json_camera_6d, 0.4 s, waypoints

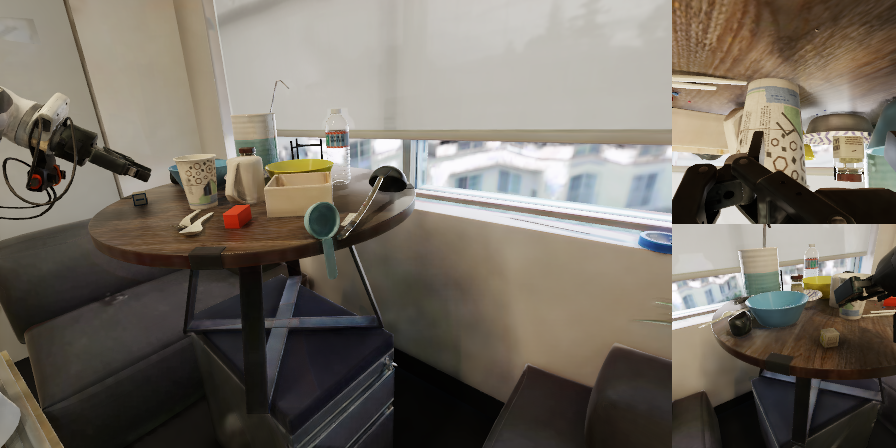R -415 -108 735, 77 37 52, -46 -25 85, 88. Camera 206, -5 -94 -34
{"arm": {"position": [-0.415, -0.108, 0.735], "rotation": [-0.446, 0.895, 0.019, -0.459, -0.247, 0.854], "gripper": 0.088}}

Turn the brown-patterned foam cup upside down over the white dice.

{"arm": {"position": [-0.364, -0.104, 0.714], "rotation": [-0.283, 0.946, 0.160, -0.461, -0.280, 0.842], "gripper": 0.088}}
